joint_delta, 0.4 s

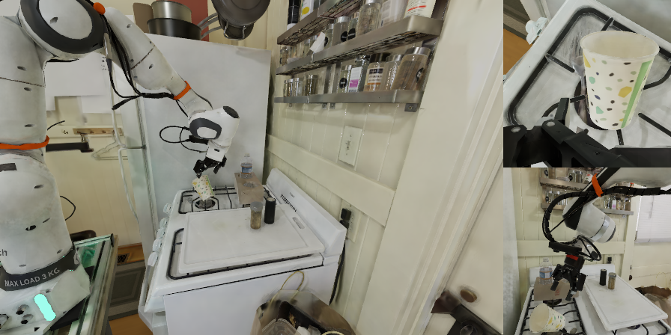R joints 26 9 -5 -125 41 127 64, 478 292 139, -16 48 -86, 94 33 0, 87. Camera 262 -551 470, 45 84 -32, 89 -46 5

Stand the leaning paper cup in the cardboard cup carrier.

R500511502510499499502499
